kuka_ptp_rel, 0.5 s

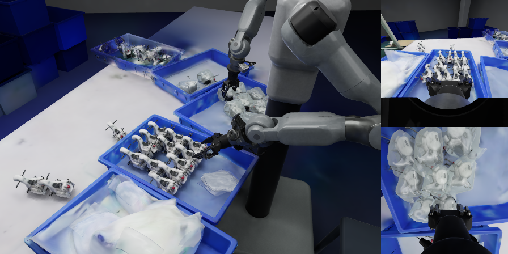R joints 25 23 -120 112 -30 -16 -37, 261 -353 50, 11 -9 -99, 60 80 0, 64. L joints 112 -74 -32 -124 -8 20 0, 286 223 150, 78 -11 -61, -15 -99 -1, 89. Camera 90 1039 923, 21 -76 -62, -96 -28 1

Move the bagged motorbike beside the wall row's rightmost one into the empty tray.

R: PTP_REL {A1 22.49, A2 -21.94, A3 -2.09, A4 8.71, A5 -7.34, A6 19.55, A7 -18.02}
R: GRIP(22.6)
